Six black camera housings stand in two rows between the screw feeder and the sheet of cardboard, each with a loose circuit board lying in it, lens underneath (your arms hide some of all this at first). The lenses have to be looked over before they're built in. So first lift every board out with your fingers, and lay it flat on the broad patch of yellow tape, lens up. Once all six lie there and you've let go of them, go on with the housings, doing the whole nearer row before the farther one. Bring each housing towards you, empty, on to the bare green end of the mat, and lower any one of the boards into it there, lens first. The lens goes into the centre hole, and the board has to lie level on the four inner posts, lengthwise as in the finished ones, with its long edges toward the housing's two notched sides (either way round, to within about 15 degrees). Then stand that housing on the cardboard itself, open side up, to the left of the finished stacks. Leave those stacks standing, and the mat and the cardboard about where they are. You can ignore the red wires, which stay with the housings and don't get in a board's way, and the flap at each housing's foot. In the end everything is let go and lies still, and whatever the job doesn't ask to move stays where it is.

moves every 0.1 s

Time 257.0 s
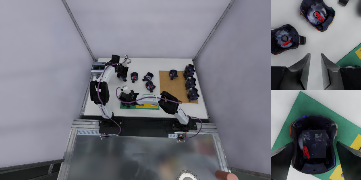C562 R474735348471578556588499547085 L470707399549578539574487435021

R496500500
R496500500
R496500500
R496500500
R496500500
R496500500
R499501500
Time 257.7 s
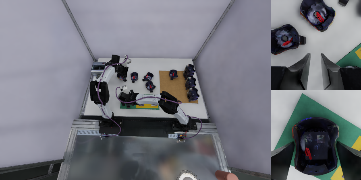C562 R473734349470577556588499547085 L470707399548578539574487435021

R500502499
R501502499
hold
hold
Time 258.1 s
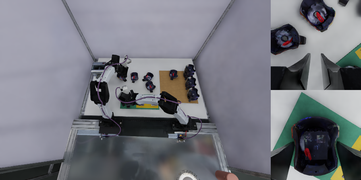C562 R473735349471578556588499547085 L470707399548578539574487435021

hold
hold
hold
R499499500500499500479
R500499500500499500479
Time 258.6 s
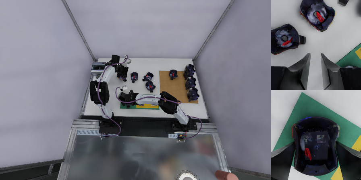C562 R473735349471578556588499547078 L470707399548578539574487435021

R500499500500499500484
R500499500500500500489
R500500500500500500489
R500499500500500500489
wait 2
R502492499500500499490
R504485499499500498490
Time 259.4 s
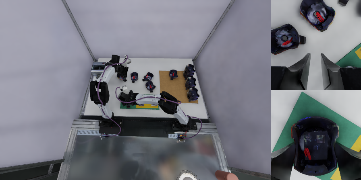C562 R473735348472579555588498547076 L470707399548578539574487435021

R504469499
R503454499
R505441502
R508432504502501502490
